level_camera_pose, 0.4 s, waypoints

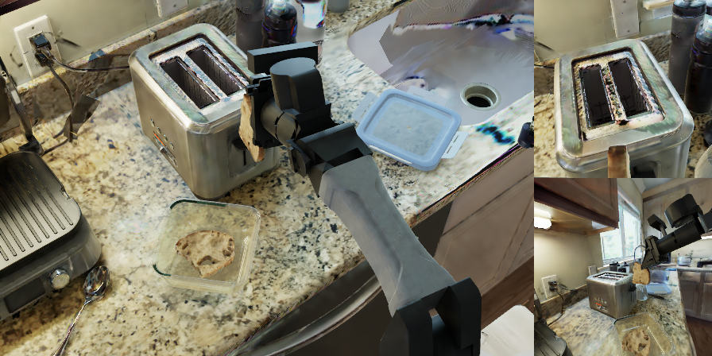R -14 768 745, -37 40 84, 93 12 36, 11. Camera 1025, 0 77 64, 100 0 0
R496692436463540584593512536011

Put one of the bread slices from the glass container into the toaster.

R498681452448533578583502555010
